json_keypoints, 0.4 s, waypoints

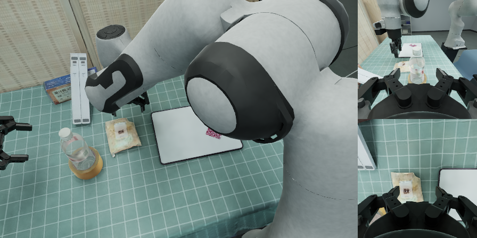R 528 22 96, 1 2 -100, -7 -100 -2, 85. L 413 294 209, -6 -91 -41, -100 6 -1, 85. Camera -8 4 803, 54 -16 -83, -28 -96 1
{"right": {"points": [526.0, 19.4, 215.7, 531.2, 74.2, 96.9, 524.2, -30.2, 94.5]}, "left": {"points": [420.0, 402.7, 259.0, 361.1, 297.0, 209.0, 465.7, 290.3, 209.7]}}

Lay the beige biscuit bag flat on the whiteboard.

{"right": {"points": [552.4, 66.4, 194.4, 549.8, 118.5, 74.3, 554.8, 13.9, 74.5]}, "left": {"points": [425.2, 412.5, 270.7, 366.2, 306.7, 221.0, 470.8, 300.4, 220.6]}}
